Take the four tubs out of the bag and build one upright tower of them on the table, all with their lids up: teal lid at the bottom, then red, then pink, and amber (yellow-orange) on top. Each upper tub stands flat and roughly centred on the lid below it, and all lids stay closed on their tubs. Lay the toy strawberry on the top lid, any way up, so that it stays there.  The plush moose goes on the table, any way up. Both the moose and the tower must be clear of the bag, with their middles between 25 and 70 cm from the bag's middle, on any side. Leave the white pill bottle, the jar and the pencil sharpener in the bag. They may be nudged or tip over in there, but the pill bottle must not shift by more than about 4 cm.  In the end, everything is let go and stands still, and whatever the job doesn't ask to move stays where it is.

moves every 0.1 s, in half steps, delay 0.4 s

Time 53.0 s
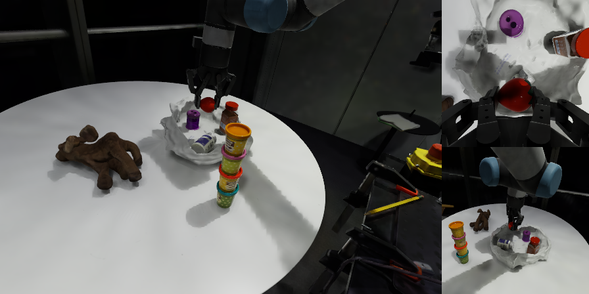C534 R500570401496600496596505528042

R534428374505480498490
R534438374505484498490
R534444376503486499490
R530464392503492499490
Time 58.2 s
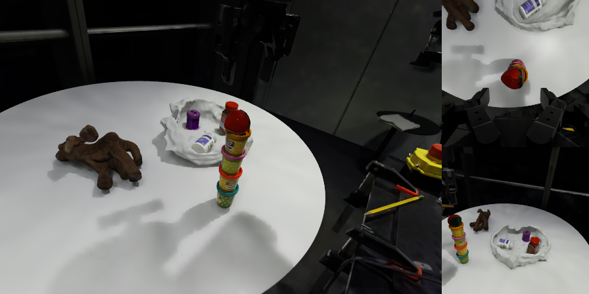C534 R515532345500600499586500552070

hold
hold
hold
hold
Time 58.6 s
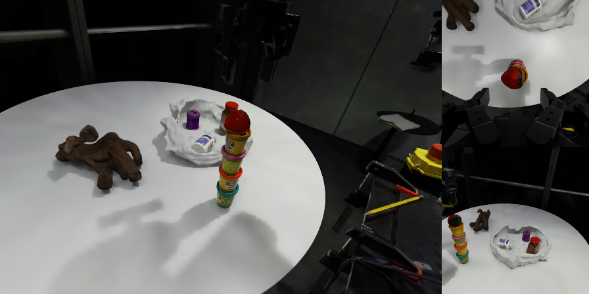C534 R515532345500600500586500552070

done
